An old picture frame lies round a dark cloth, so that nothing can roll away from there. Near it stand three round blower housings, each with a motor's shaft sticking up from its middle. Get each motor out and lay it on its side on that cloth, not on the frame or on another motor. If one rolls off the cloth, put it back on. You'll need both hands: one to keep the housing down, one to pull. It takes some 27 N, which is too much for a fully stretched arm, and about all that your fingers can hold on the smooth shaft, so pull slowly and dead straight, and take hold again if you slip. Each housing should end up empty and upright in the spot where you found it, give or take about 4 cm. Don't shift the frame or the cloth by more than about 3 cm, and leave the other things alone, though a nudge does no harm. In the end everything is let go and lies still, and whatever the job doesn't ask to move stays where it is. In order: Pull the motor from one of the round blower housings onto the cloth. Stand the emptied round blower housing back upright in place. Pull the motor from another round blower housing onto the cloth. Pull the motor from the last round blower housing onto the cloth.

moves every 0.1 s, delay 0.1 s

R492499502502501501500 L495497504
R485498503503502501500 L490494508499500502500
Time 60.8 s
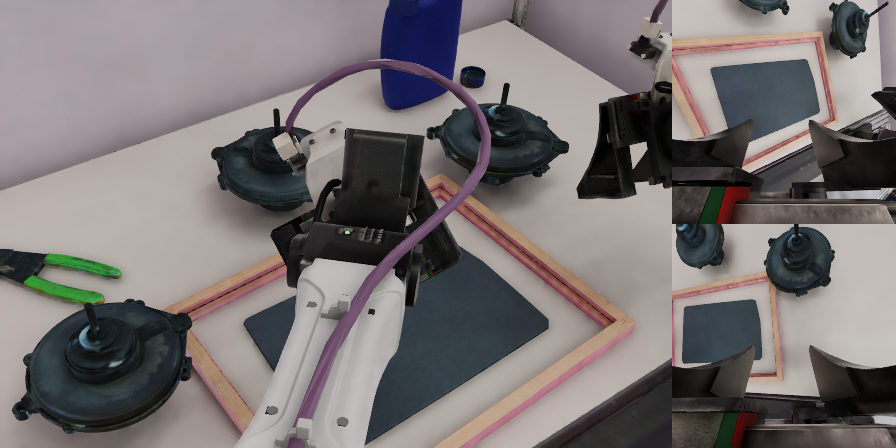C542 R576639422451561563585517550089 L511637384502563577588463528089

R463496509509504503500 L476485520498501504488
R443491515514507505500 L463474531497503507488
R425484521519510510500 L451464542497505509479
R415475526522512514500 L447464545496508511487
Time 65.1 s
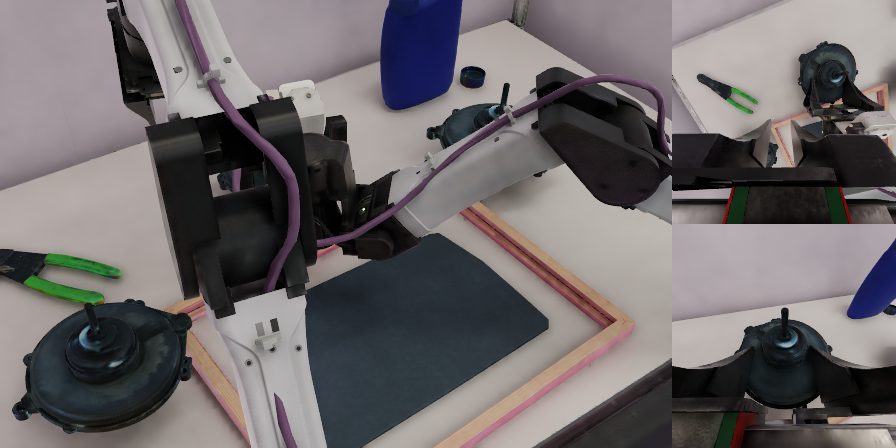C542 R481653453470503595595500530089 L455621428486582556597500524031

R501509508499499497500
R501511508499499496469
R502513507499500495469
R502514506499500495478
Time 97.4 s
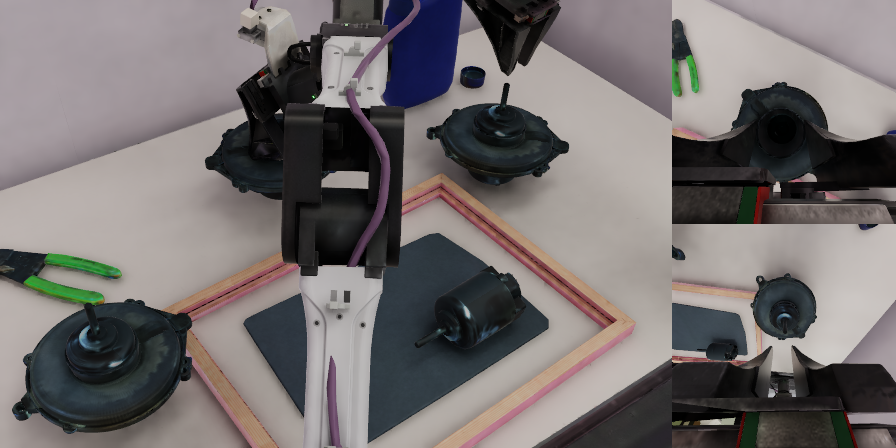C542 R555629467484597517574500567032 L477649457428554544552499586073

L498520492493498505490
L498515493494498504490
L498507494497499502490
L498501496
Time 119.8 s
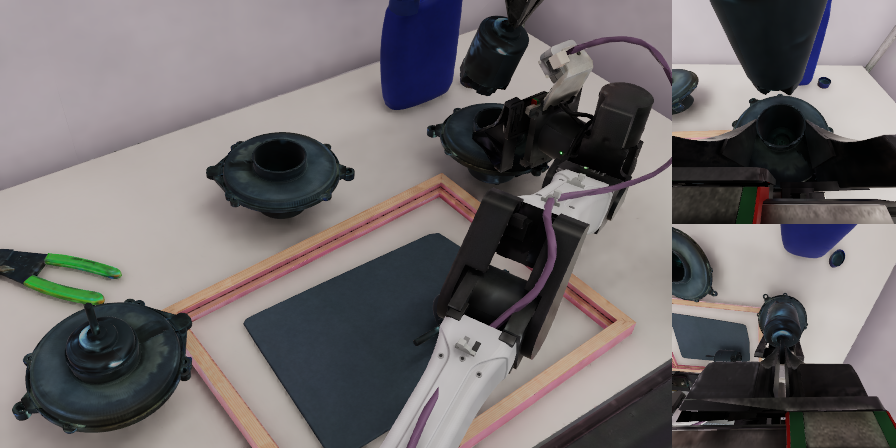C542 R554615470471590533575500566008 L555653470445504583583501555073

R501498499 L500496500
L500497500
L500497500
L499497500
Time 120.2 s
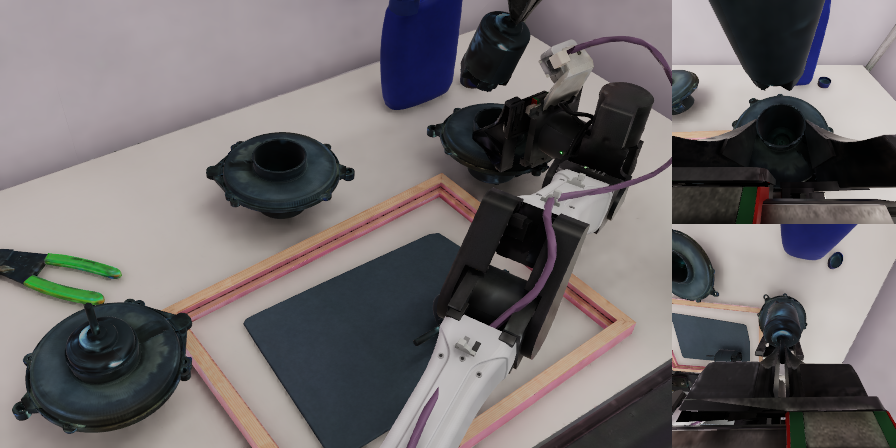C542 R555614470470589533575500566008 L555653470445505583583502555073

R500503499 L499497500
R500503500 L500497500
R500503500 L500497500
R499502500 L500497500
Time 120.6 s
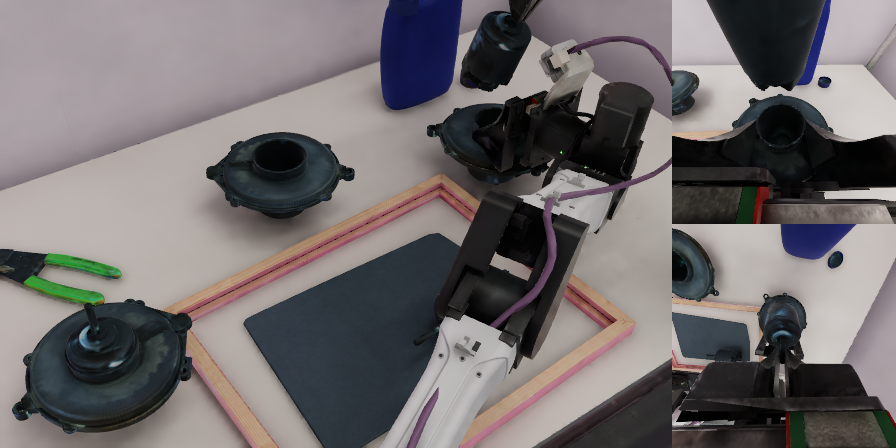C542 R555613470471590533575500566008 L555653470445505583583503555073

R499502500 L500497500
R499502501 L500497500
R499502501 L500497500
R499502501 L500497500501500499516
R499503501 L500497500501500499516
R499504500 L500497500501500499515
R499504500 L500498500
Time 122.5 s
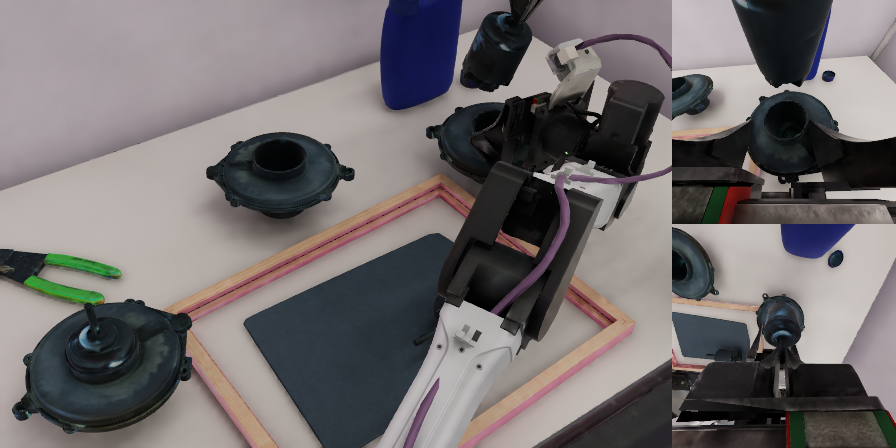C542 R555614470471590533575500566008 L555649458447511584585510552088

R492495500503497503493 L474480424494495485490
R472489494507488508493 L461489426490492484486
R454480486511478512493 L454499427487491485493
R437476472514467518493 L448503429484491485488
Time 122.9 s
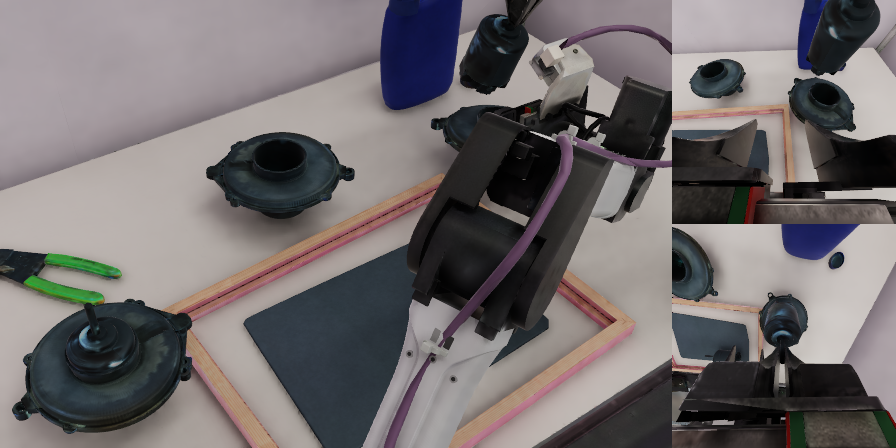C542 R552616470469589533571499570008 L545640435446524581584503555073

R426470459516459525493 L443505430481492485493
R432471446515455530493 L437502435480492485487
R440469440515453534493 L430500439479492485492
R448473436514454536493 L428497444479492484487
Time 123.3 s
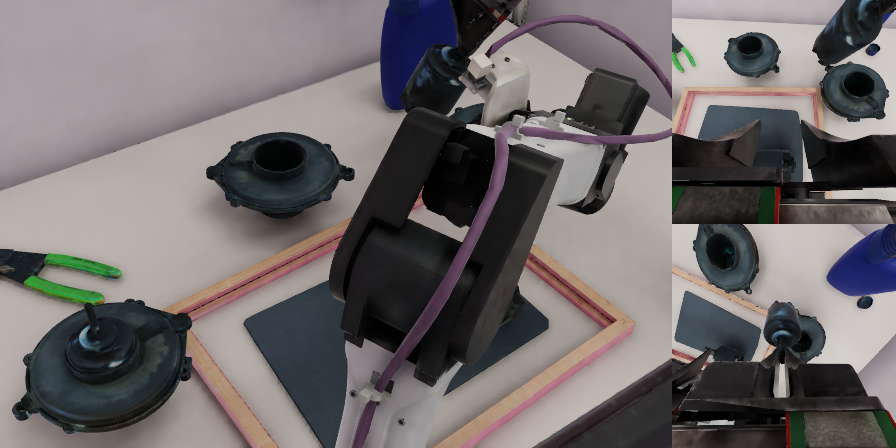C542 R535621455447582520540503592008 L526637415446544571580500561058

R451477434513454538493 L429497447478493484492
R449485431509454536493 L430496451477495484487
R448491428506453533493 L431498453476497483492
R445497427503455529493 L432500456474500483489
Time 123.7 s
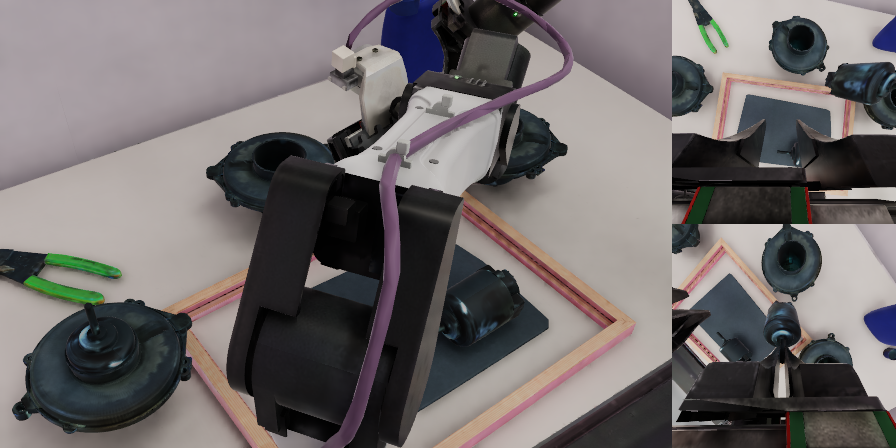C542 R527629435429570498502505600008 L500630402448563557572496570044

R446502425502456526493 L433501457473503482494
R451509434501462522493 L435500462473506480492
R455520443499466518493 L436495468475509478495
R468528463498476512493 L436494473476511477494
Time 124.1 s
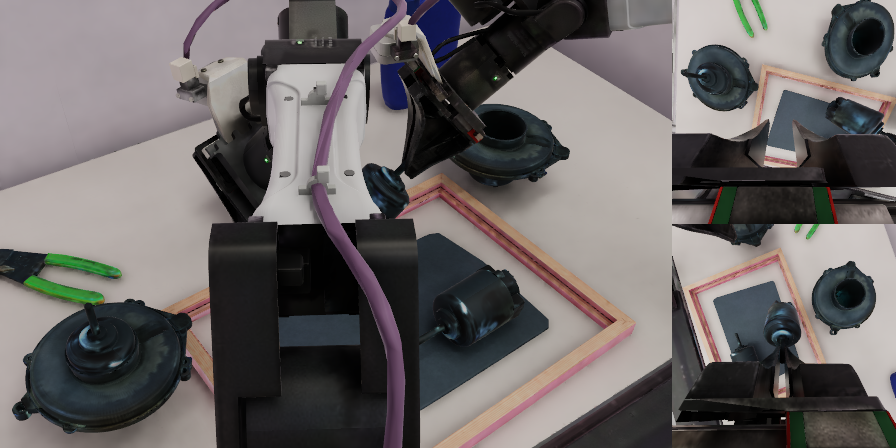C542 R515637416426562473468503595008 L473628389457582538566499575035

R480530479498484509493 L437500476474513476500
R494525489499490505493 L445507479474515476500
R501519494499492503493 L453509481476515476500
R510518495497493503493 L472507485481514480500
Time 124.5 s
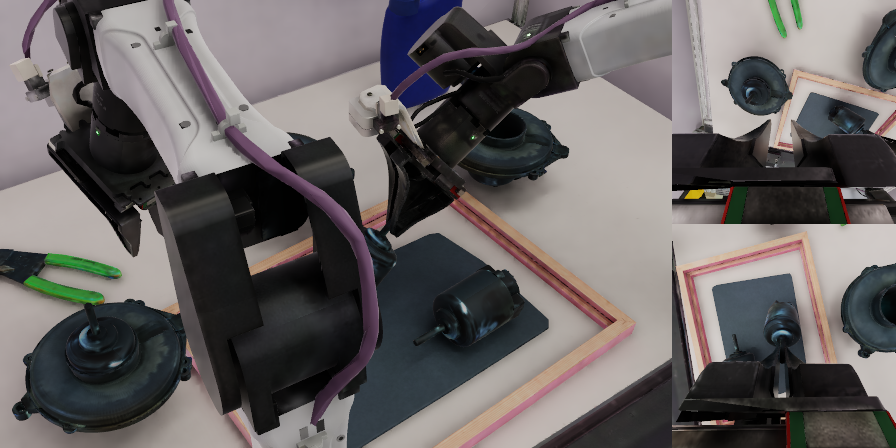C542 R514650413430564467460504592008 L449626384475595520567502574032

R521529495494494500493 L486505488486512484500
R535540497492496496493 L500505490490510489500
R546550499492498490493 L506504493494507492500
R556559503495500482493 L506504497496505494500
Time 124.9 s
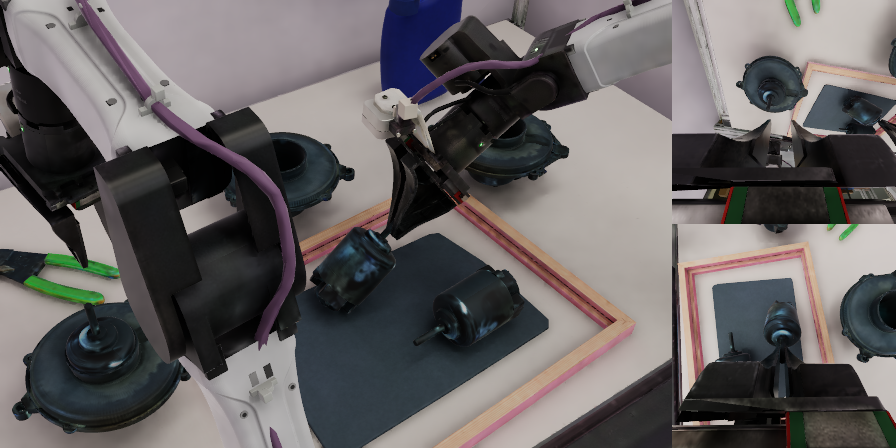C542 R516652413425555463456500590008 L444627381486598512573502568032

R565567507496503474493 L503504500497503495500
R568570509498505468493 L502504502498502496500
R569568509500505465493 L500504503499502497500
R562559505500505467493 L500506503499501497500
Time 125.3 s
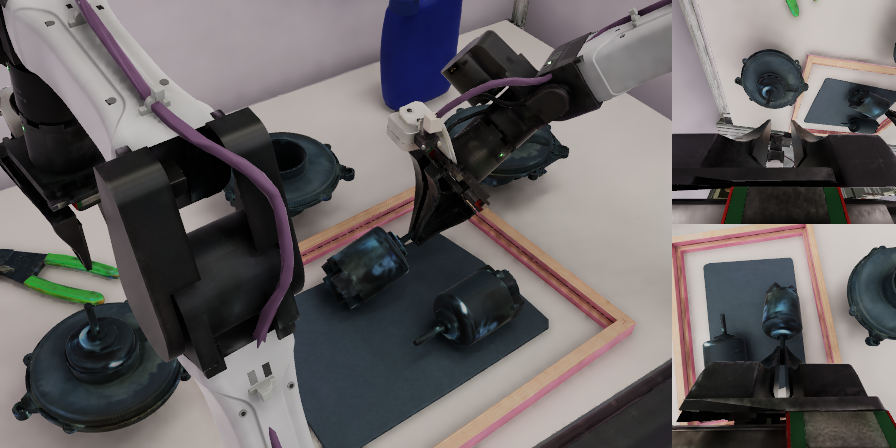C542 R524660418429561466457500590008 L445626380488599511575502567032

R557554503499505469493 L500504502
R551549500497504472493 L500502501
R546544497496504475493
R543541496495504477493
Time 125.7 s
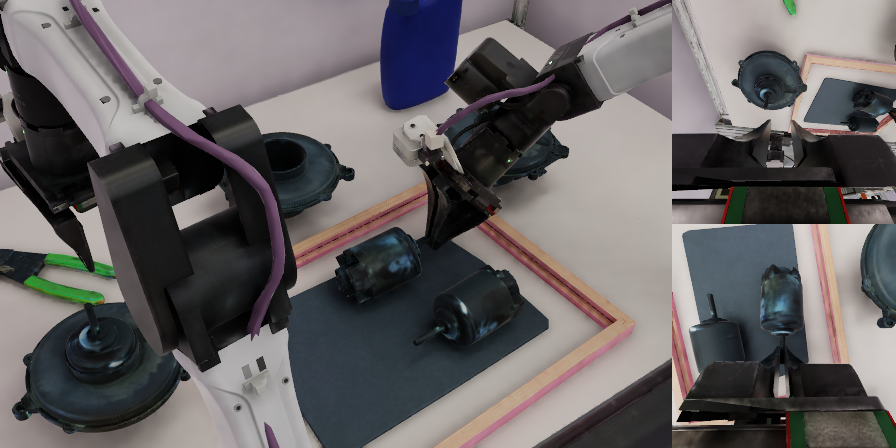C542 R528663420433568469458499591008 L445628381491599510575500566032

R542540495494504477493
R542540495494504477493
R542539495494504477493
R540537494494504478493
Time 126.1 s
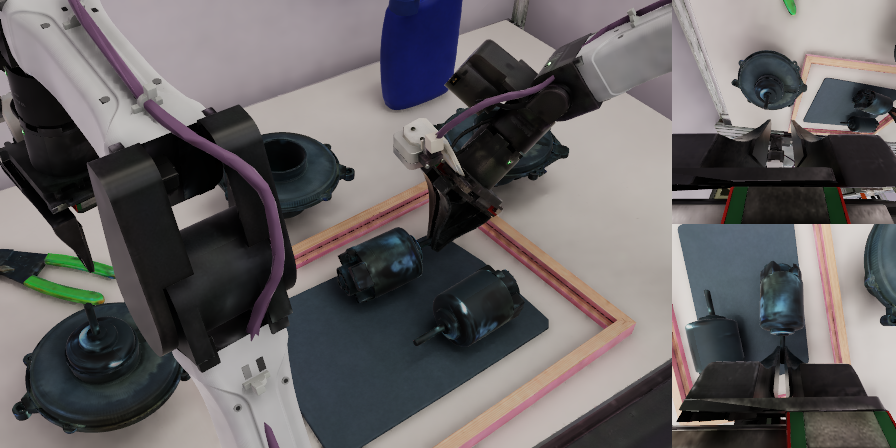C542 R529666421436570470459501591008 L445628381491599510575500566032

R534528491494503482493
R528520490495502485493
R528520490495502485493
R513507494497501493493
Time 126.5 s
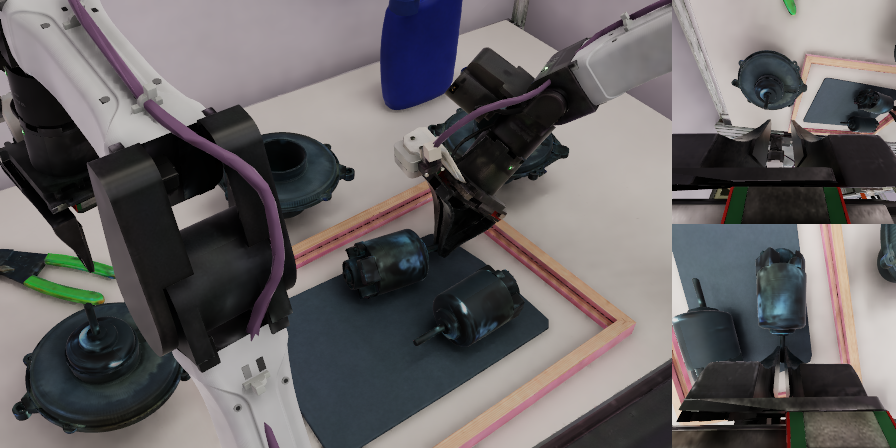C542 R531668421437572471460502591008 L445628381491599510575500566032

R499494499500500500493
R500488499500500500524
R503483499499501499524
R500462496498503502526
R492438488495503508506
R470420474493507518514
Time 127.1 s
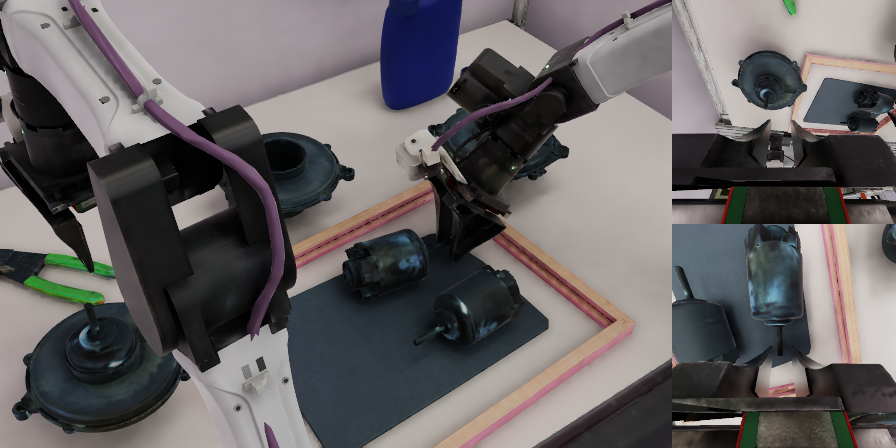C542 R534668424440576475464502593034 L445628381491599510575500566032

R450410463491512525511
R433425449490514529519
R423443438489514529512
R420463437490515528518
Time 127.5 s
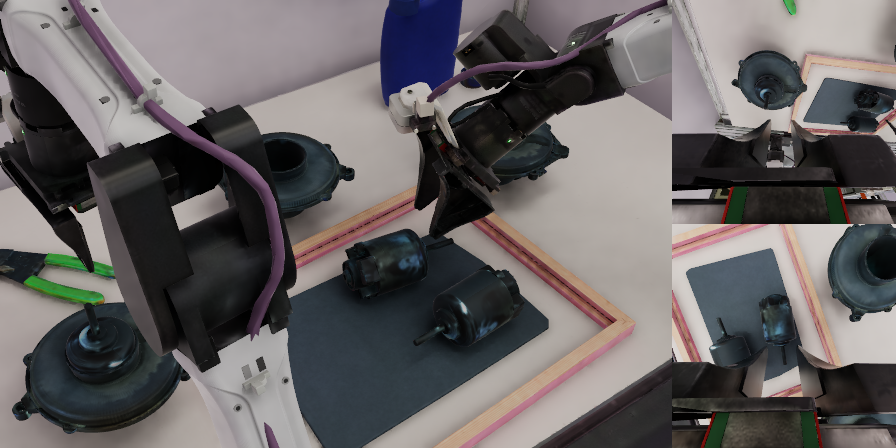C542 R519650415424562484477497597055 L445628381491599510575500566032

R419473440490516527511
R416480443492517527516
R416484444493517527510
R414475445494516529514
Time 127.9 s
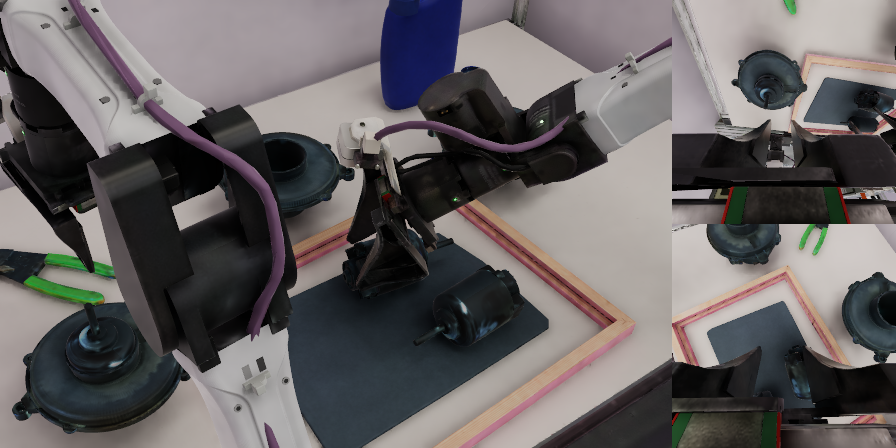C542 R499655398414551495492497600073 L445628381491599510575500566032

R409462446496516533509
R408452447497517534511
R411451446497517534506
R421454449498515531505
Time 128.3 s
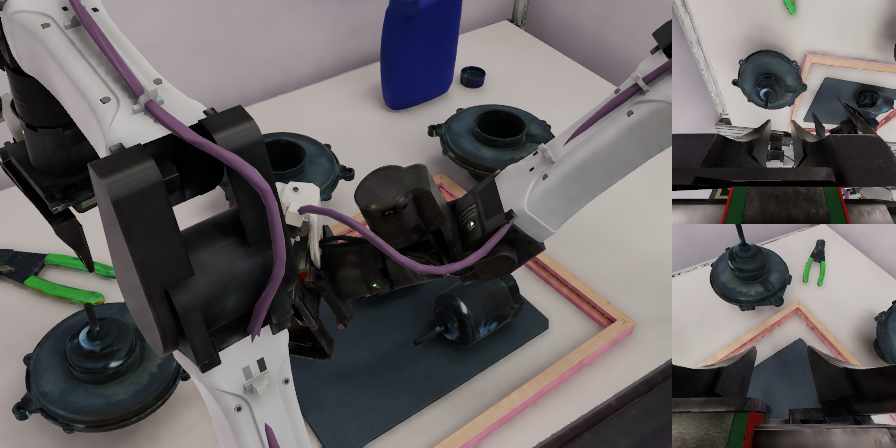C542 R474656384406531511509493599086 L445628381490599510575500566032

R431457453498514527500
R450461464498511522500
R464462472497507518500
R481466481497503513500
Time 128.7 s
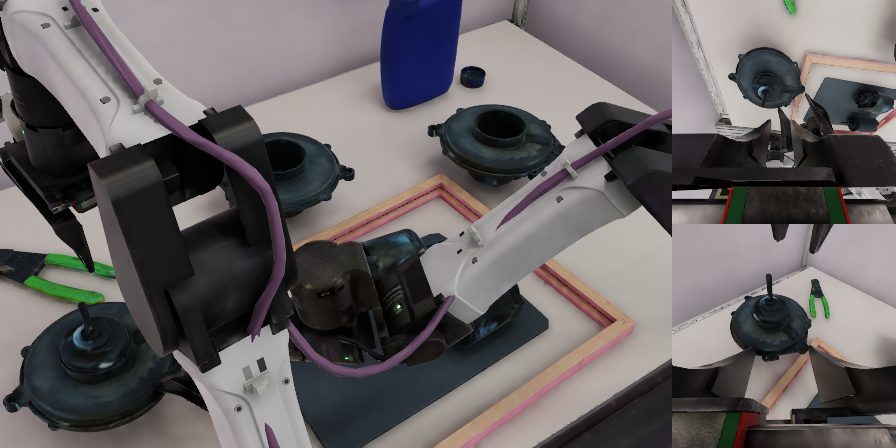C542 R456652373404513525524494597087 L445628381490599510575500566032

R489470485497500510500
R493472485497497508500
R493472482497495508500
R492472480497494508500
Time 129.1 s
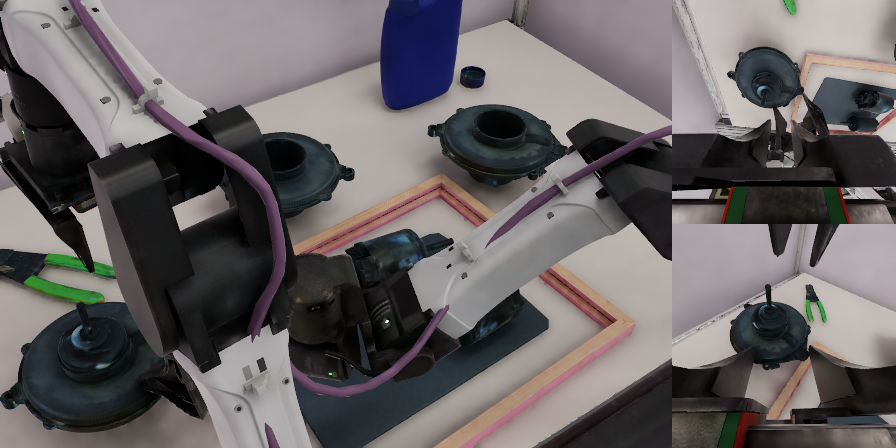C542 R455652375405512530529494595087 L445628381490599510575500566032

R492472480497494508500
R493474482497494507500
R495482485498495505500
R498491487498495502500
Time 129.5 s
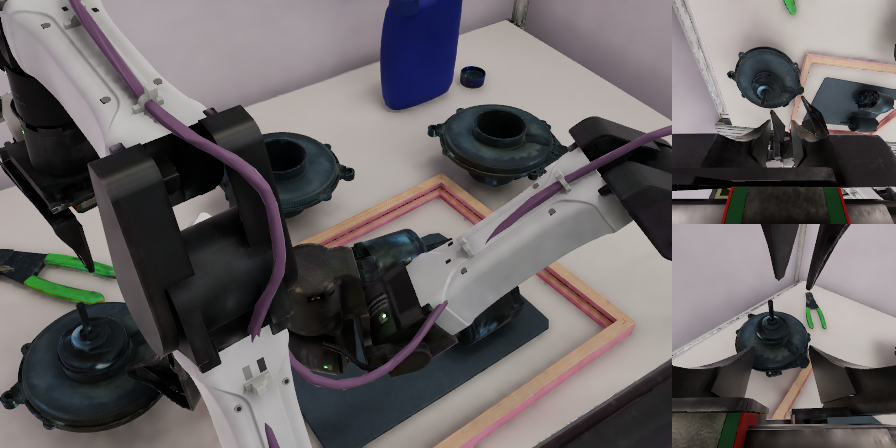C542 R453646374404506528528497596087 L445628381490599510575500566032

R499495490499497501500
R500497494
R500496498
R500497501
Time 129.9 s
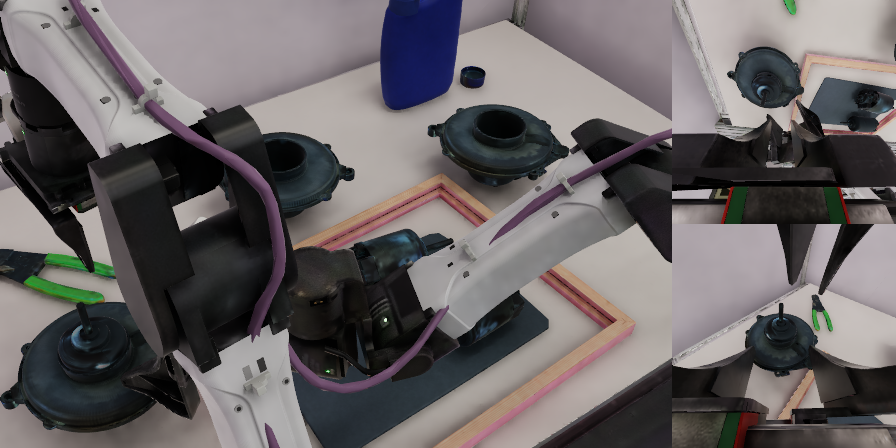C542 R453646370403506525525498597087 L445628381490599510575500566032

R500497502
R500498502
R501498502
R501498502
R501499502
R501499502
R501499502
R500499502
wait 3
R494500502500498500500
R488501504500497500500
R476503506500494500500
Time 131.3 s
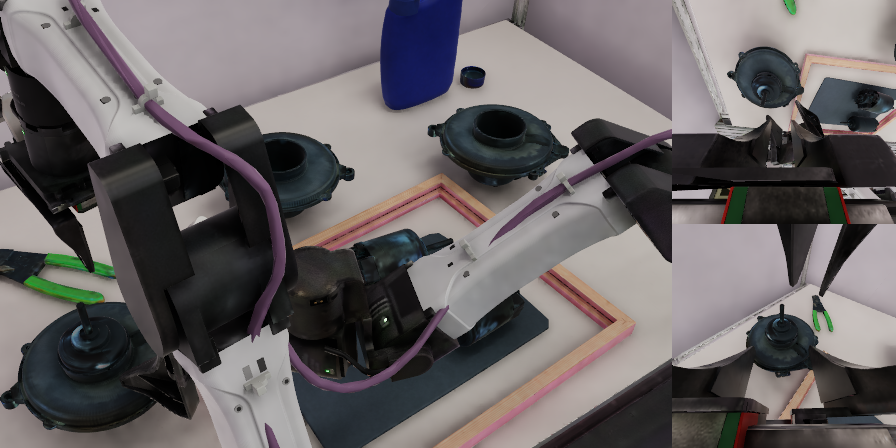C542 R452643370403505524524499597087 L445628381490599510575500566032

R466512508500492499500
R462531513501491495500
R463551515503491491500
R474562510503492488500
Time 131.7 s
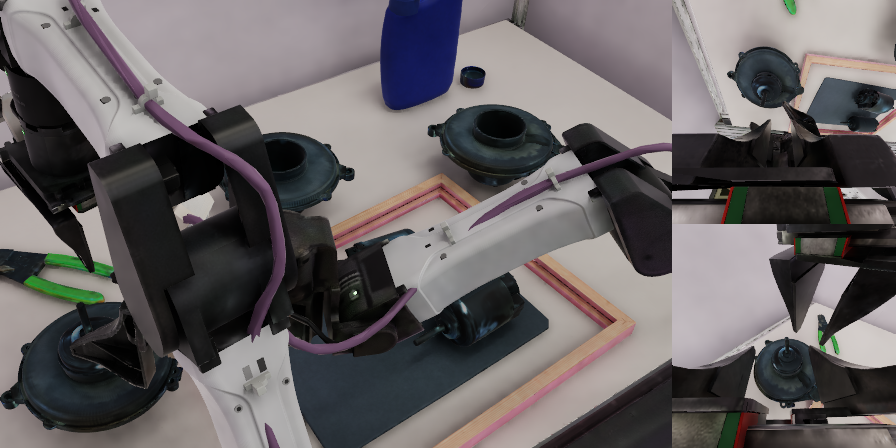C542 R441636372402497518518503598087 L445628381490599510575500566032

R484562503503494489500
R493555499503495490500
R497544498502497493500
R498533499502498495500
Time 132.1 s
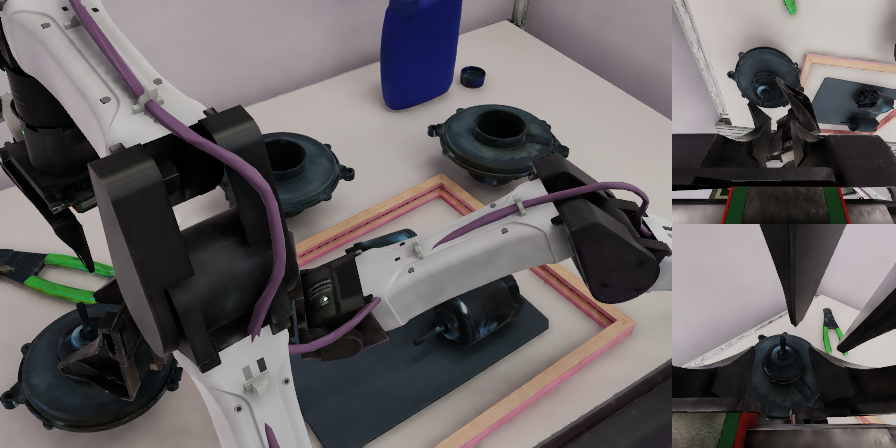C542 R437646373401502514514501599087 L445628381490599510575500566032

R498527501502499496500
R499525501502499496500
R499526501502499496500
R499528501502499495500
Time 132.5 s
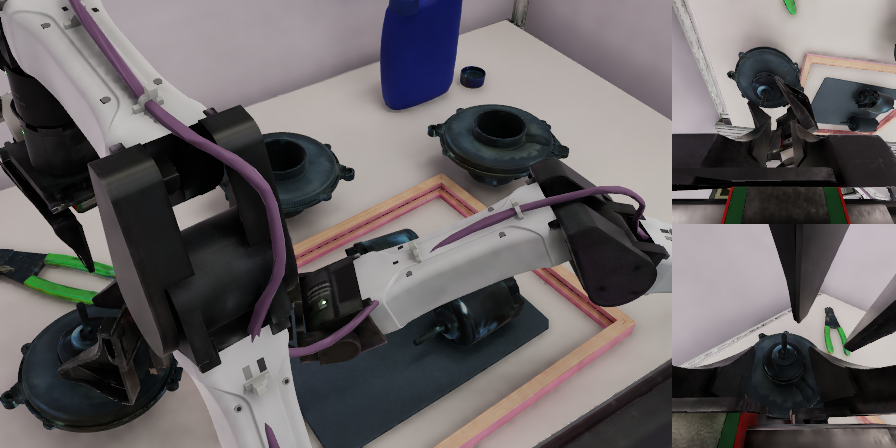C542 R437646373401502514514501599087 L445628381490599510575500566032

R500528501502499495500
R500526501502499495470
R500520502501499496470
R500510502501500498478
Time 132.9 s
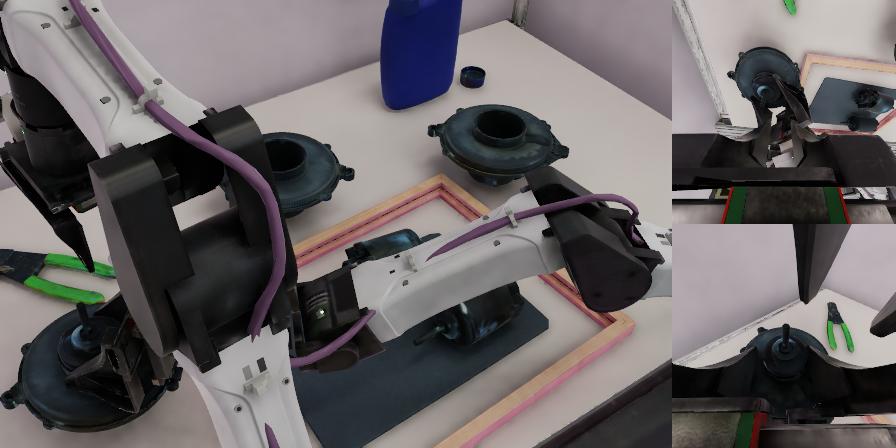C542 R436651373401504514514499599072 L445628381490599510575500566032

R500508500500499498486
R500508500500499498486
R501508500500499498486
R501508500
R501508500
R501508500
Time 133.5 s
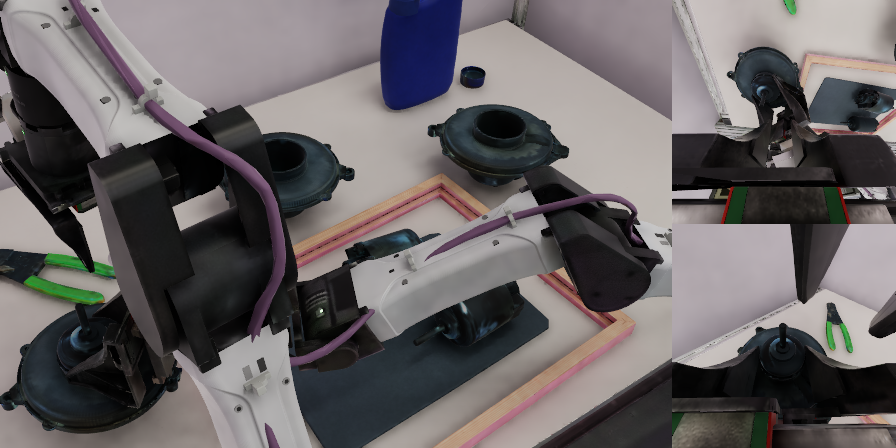C542 R436651373401504513513499599072 L445628381490599510575500566032

R501508500
R501507500
R501507500
R501507500
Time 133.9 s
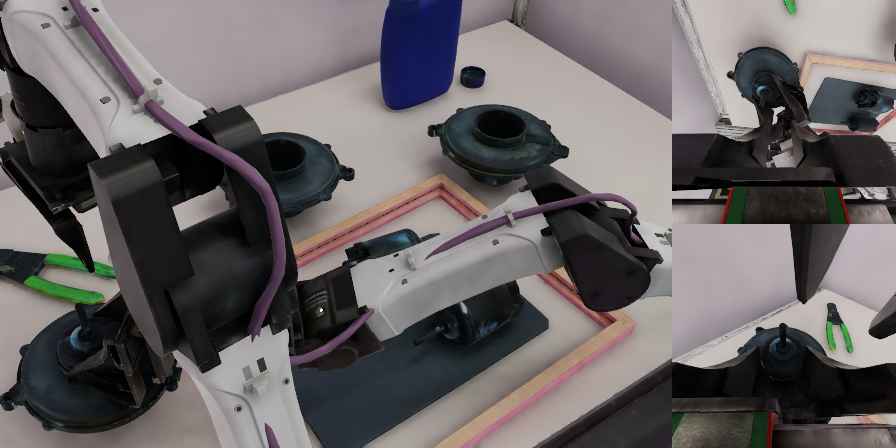C542 R436651373401504513513499599072 L445628381490599510575500566032

R501507500
R501507500
R501507500
R501507500
R501507500
R501506500
R498463500499501510490
R495419501497501522490
R499393501495503529490
R504368502494505536490
R508373503492511535490
R512377504491517533490
R516382507490524532490
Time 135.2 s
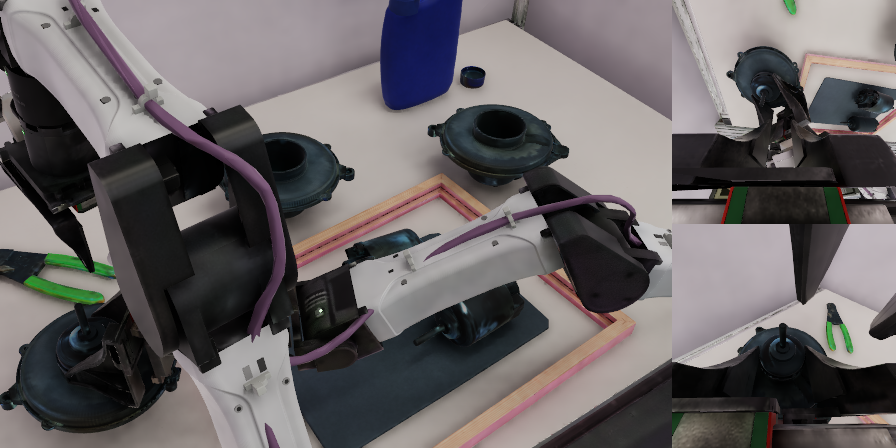C542 R436651374401504516516499599072 L445628381490599510575500566032

R519386507489527531490
R521390506488528529490
R521394506488528528490
R518396506488524528490
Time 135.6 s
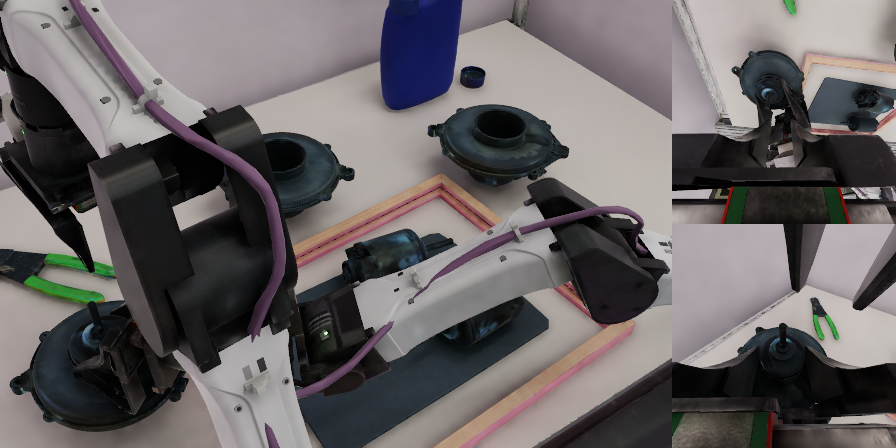C542 R440651375407504537537499593072 L445628381490599510575500566032

R515396506489520528490
R510403505491515527490 L501501497
R507409505492511525490 L502502494
R504433504495508518490 L504504488499500500500
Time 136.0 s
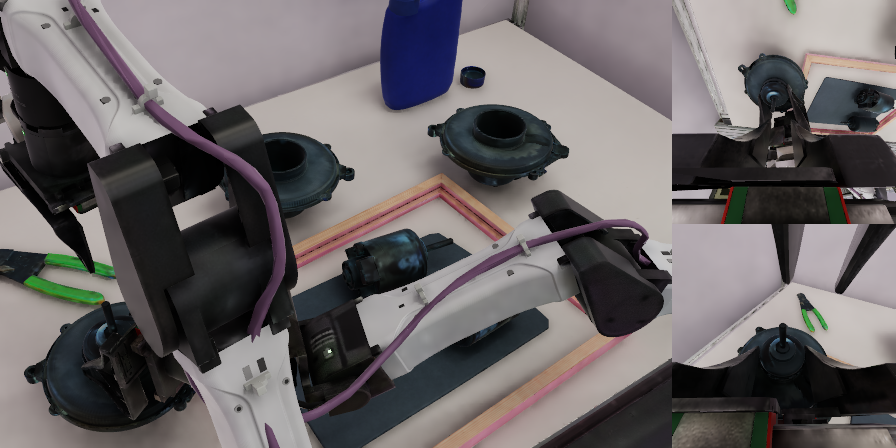C542 R443651375412504547547499588072 L446629380492599509575501566032

R503458503497507510490 L505502485
R505481503499507504490 L503500488
R506504503501506498490 L500498493503500502500
R506503504501506498490 L496498499503500502500
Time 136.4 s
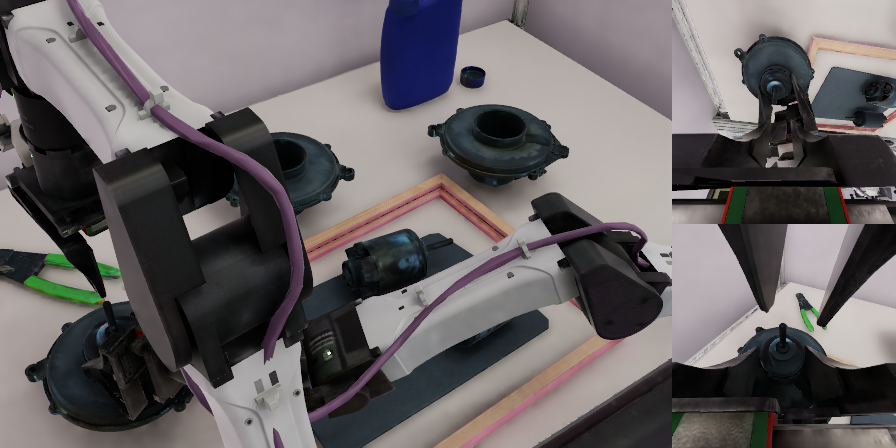C542 R443651375412504547547499588072 L449630374493600506574501567032

R506502503501506499490 L495500503503501502500
R506502503501506499490 L495501503
R506502503501506499490 L496500504
R506502503501506499490 L496499504502501502500
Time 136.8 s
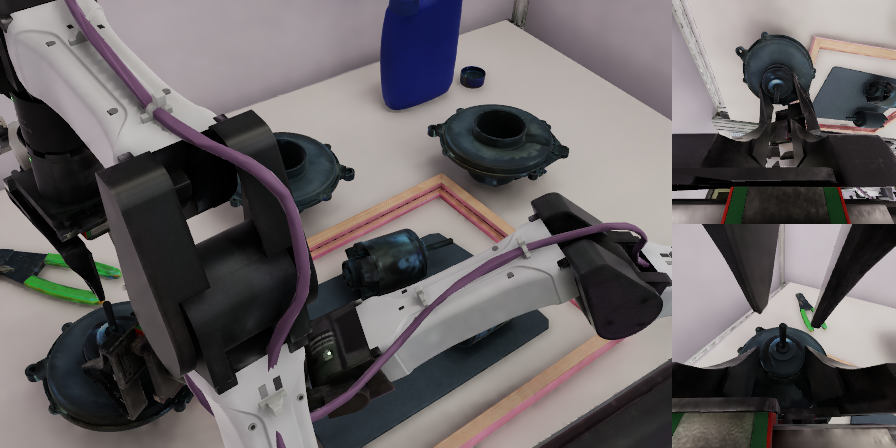C542 R443651375412504548548499588072 L449630374493600507574501567032

R506502503501506498490 L496498504502501502500
R506502503501506498490 L496498503
R505502503501505498490 L497498502
R504502503501504498490 L498498502
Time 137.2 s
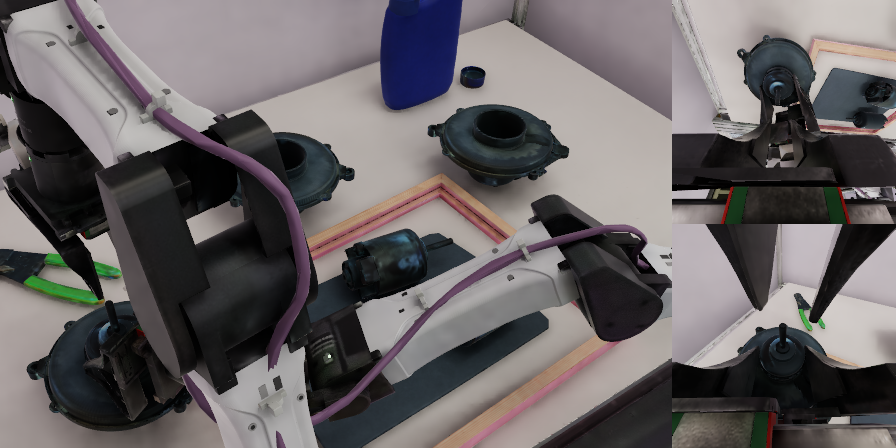C542 R444651375414504550550500587072 L448630375492599508575501567032

R503502502501503498490 L499498501
R503502502501502498490
R502502502
R502502502
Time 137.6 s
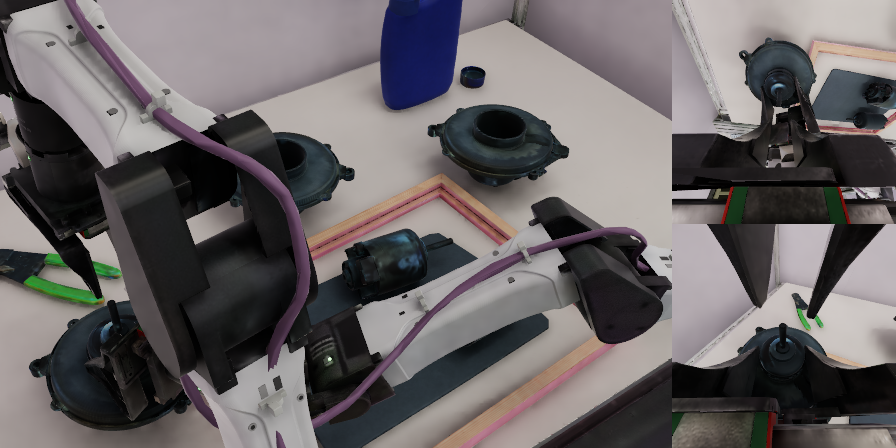C542 R444651376414504551551500586072 L448630375492599508575501566032

R502502502
R502502502
R502502501
R502518502502502492490 L499504501
R503535502503502487490 L498510500500501500500
R512569504506502477490 L496522501500503500500
R521604506509500467490 L496533500499504499500
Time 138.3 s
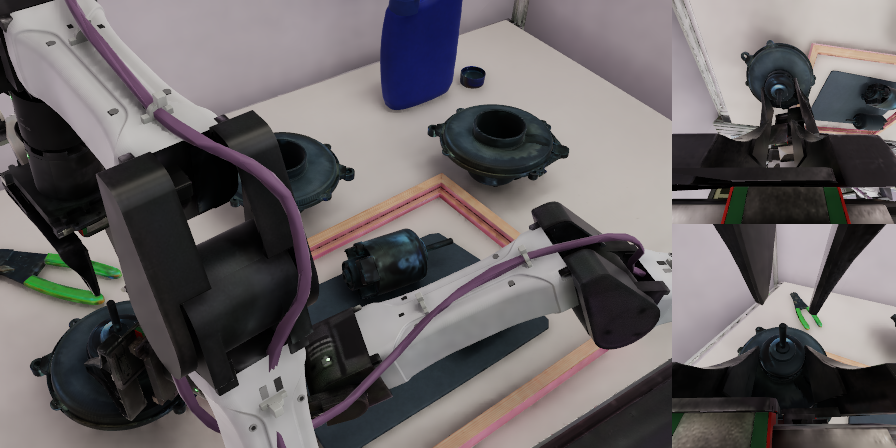C542 R444651376416504554554499584072 L447631375491599510575501566032

R532630508511498458490 L497537500499503499500
R542657511513498449490 L497535502
R548665512513498446490 L498530503
R553676514514498442490 L498527504
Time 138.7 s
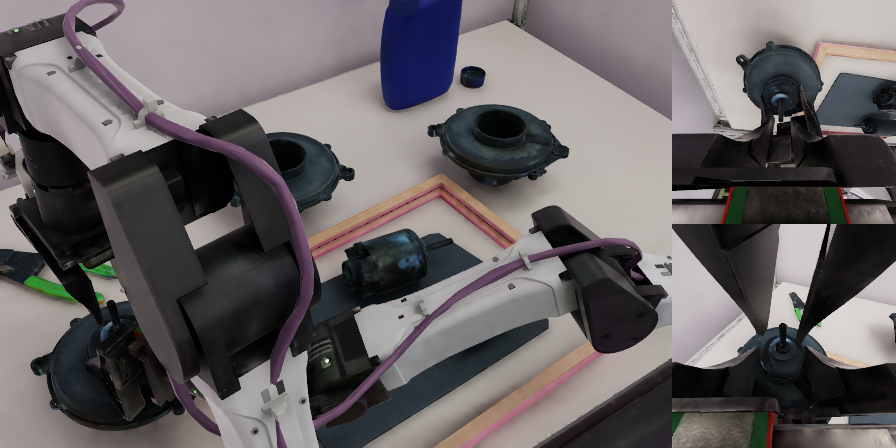C542 R444651376416504554554499584072 L446641374492599507576501564032

R556681514515498440490 L499521503
R559685515515498439490 L499517502
R559679515515498440490 L500512501
R558679515515498440490 L501509500
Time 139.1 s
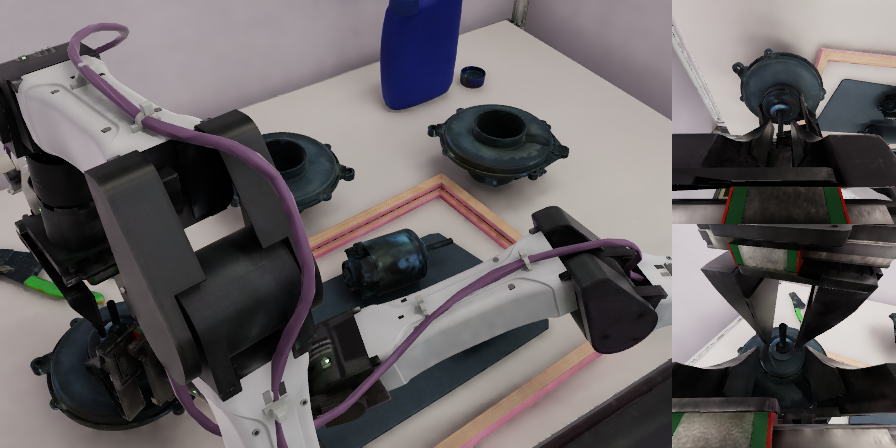C542 R444651376416504554554499584072 L446645375491599509577501564032

R558679515515498440490 L503507499
R558679515515498440490 L504507498
R558679515515498440490 L504506498
R558679515515498440490 L503503499
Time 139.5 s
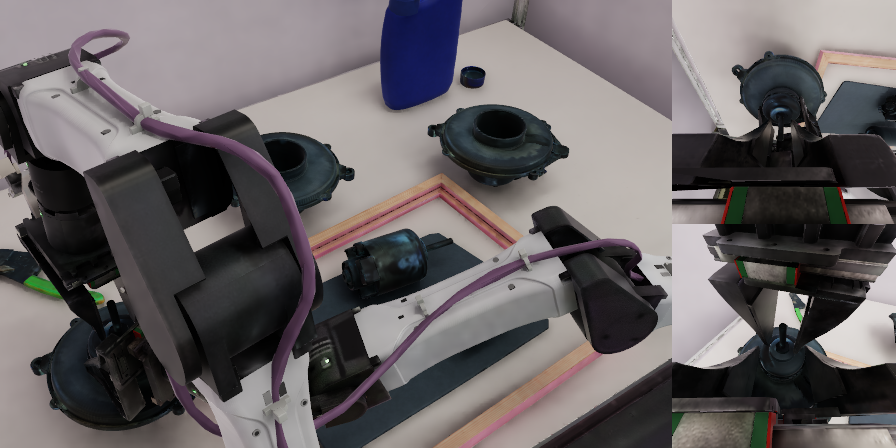C542 R444651376416504554554499584072 L446646375491599509577501564032

R558679515515498440490 L502501500
R558679515515498440490
R558679515515498440490
R558679515515498440490
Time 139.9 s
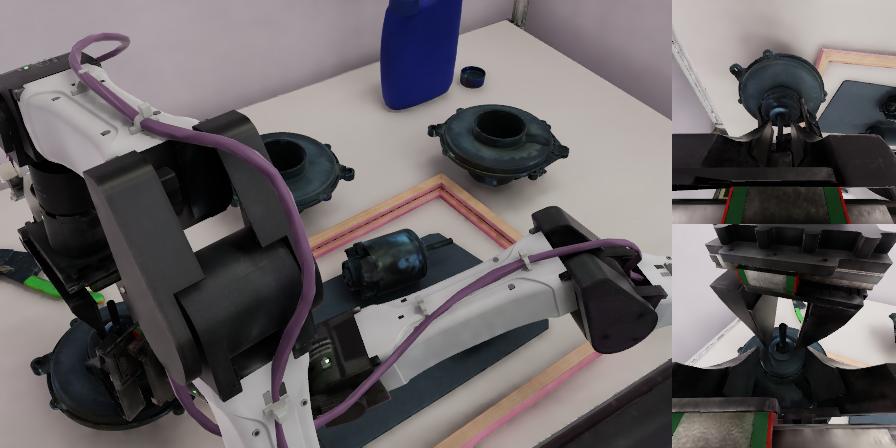C542 R444651376416504554554499584072 L446646375492599509577501564032

R558679515515498440490
R558679515515498440490 L500500500500500500468
R558679515515498440490 L500500500500500500468
R558679515515498440490 L500500500500500500480
R558679515515498440490 L501500500500500500493
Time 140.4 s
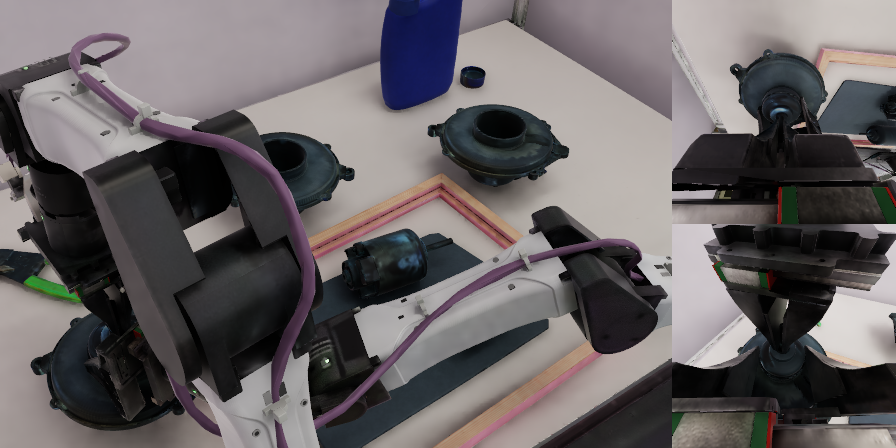C542 R444651376416504554554499584072 L446646375491599509577501564008

R558679515515498440490 L500489501502500502493
R558679515515498440490 L500478502505500503493
R558679515515498440490 L500468501507500505493
R558679515515498440490 L499458501509500507493
R558679514515498440490 L500450502511500508493
R558679515515498440490 L499443502513500510493
R558679515515498440490 L499439502514500510493
R558679515515497440490 L499434501515500511493
R558679514515497440490 L499432501515499512493
R558679514515497440490 L500430501515499512493
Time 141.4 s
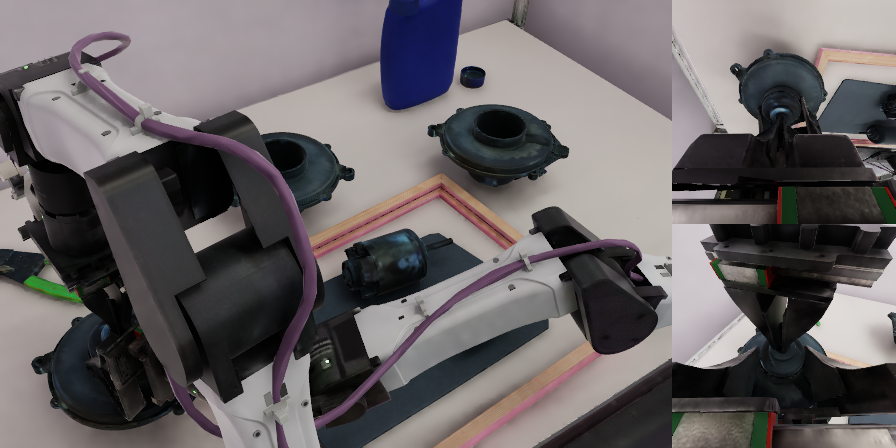C542 R444651376417504555555499583072 L446646375492599510577500563008

R557679513515497440490 L500430501515499512493
R557679513514497440490 L499431500515499512493
R557679514514496440490 L499443500513499510493
R557679513515496440490 L497468502507499506493
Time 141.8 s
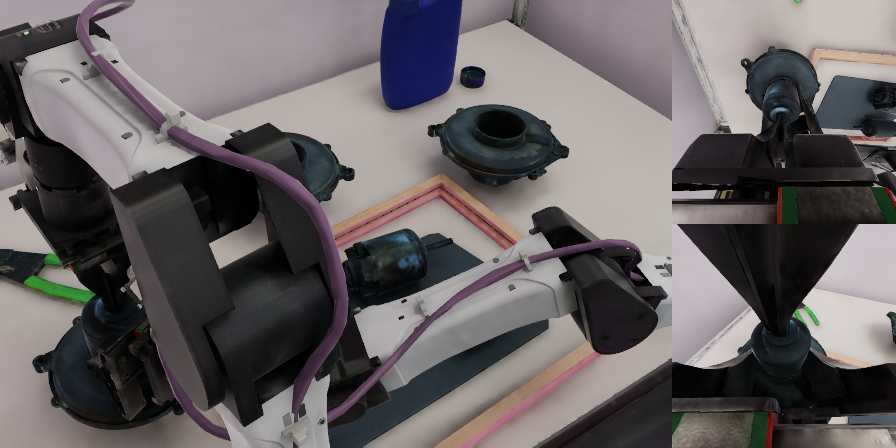C542 R444651376417504556556499583072 L447631374484597520577500563008

R557679513515496440490 L496485504504499503493
R557679512514496440490 L495489505503499503493
R557679513514496440490 L494490506503499503493
R557679513515496440490 L494491506503499503493
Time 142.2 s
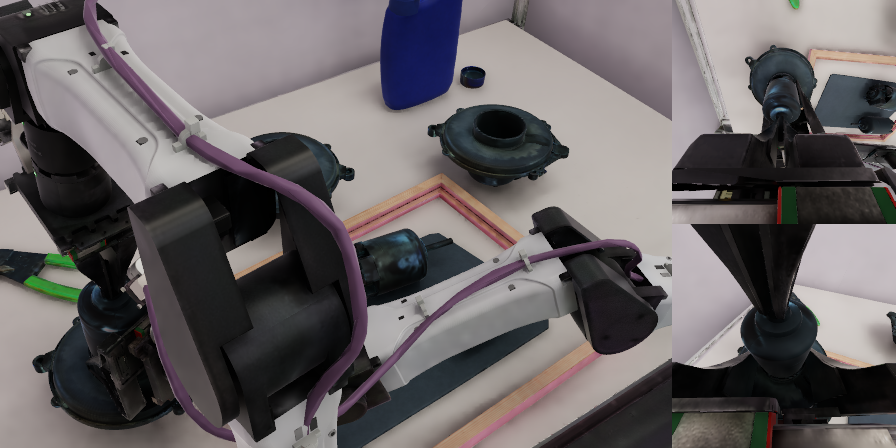C542 R444651376417504556556499583072 L447629374483596521577500563008

R557679512514496440490 L495494505502499503493
R557679512514496440490 L497499502
R557679512515496440490 L498502501
R557679512515496440490 L498502501
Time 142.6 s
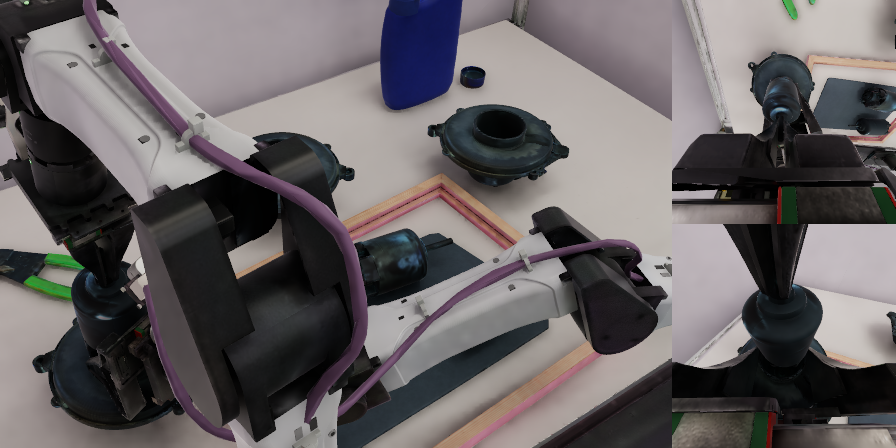C542 R444651376417504556556499583072 L447627375482596523577499564008

R549661511513497446490 L499494500
R541644511512497452490 L500486500
R525599507508498466490 L496470503501500501493
R510560503505498480490 L493457507502500502493
R503522501503498491490 L492460507
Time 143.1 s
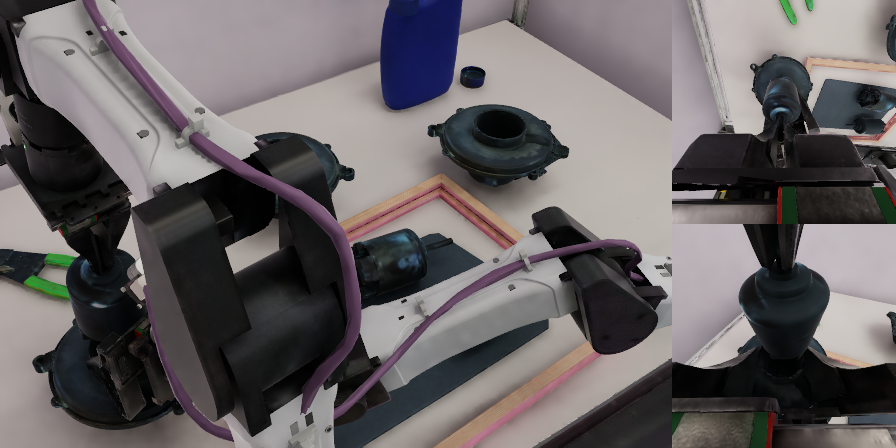C542 R444651376417504556556499583072 L445620377480595525577499564008

R497485500500498501490 L495470505500500501493
R498489501 L500488498497500498493
R498490500 L505500493495501497493
R498492500 L504503492496500497493
